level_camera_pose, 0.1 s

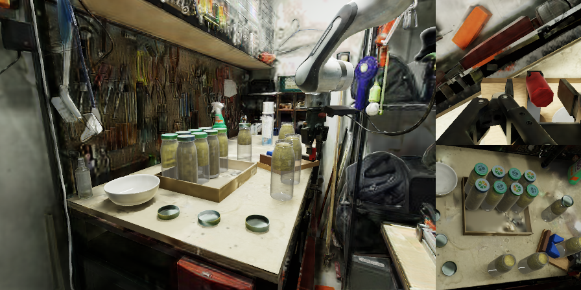R 369 189 819, 0 100 0, -85 0 -53, 53. Camera 262, 0 19 98, 100 1 0
R592547455500600500415500447053

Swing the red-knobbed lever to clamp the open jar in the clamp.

R592547455500600500415500447014
